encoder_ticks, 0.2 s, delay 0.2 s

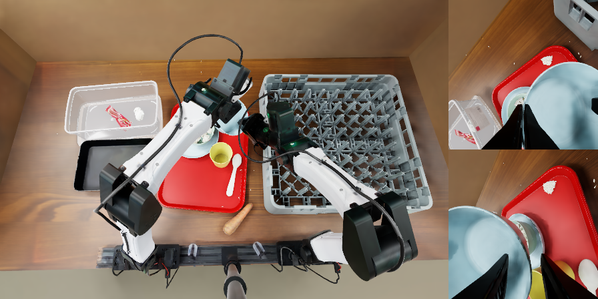R joints 19 89 51 -2 -16 62, 382 -61 155, 58 52 -63, -31 -57 -76, 35. L joints -34 113 106 -53 -18 17, 431 8 222, 57 -3 -82, -60 -70 -38, 4. Camera 34 8 862, 35 -1 -94, -3 -100 0
2264,3059,2627,2021,1868,2758,35,1661,3328,3255,1442,1849,2236,4

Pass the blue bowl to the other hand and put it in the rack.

2264,3063,2627,2018,1872,2764,15,1661,3328,3255,1442,1849,2236,0
